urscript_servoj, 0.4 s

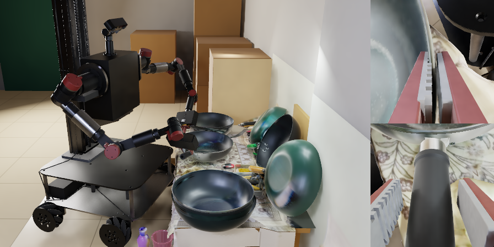R joints 137 -95 -113 -63 49 89 -57, 408 13 126, 2 64 -77, 100 -6 -2, 37. L joints 16 18 30 -105 47 -33 -58, 271 300 80, 1 -68 -73, -91 29 -28, 3. Camera 978 -1620 909, -32 88 -34, 94 34 0
servoj([2.3979, -1.6621, -1.9763, -1.1050, 0.8637, 1.5472, -0.9871]) # right
rq_move(121) # right
servoj([0.2841, 0.3191, 0.5234, -1.8369, 0.8204, -0.5734, -1.0193]) # left
rq_move(244) # left

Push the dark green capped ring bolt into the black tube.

servoj([2.4128, -1.6642, -1.9716, -1.1245, 0.8635, 1.5726, -0.9637]) # right
rq_move(125) # right
servoj([0.2819, 0.3134, 0.5218, -1.8371, 0.8197, -0.5749, -1.0206]) # left
rq_move(255) # left
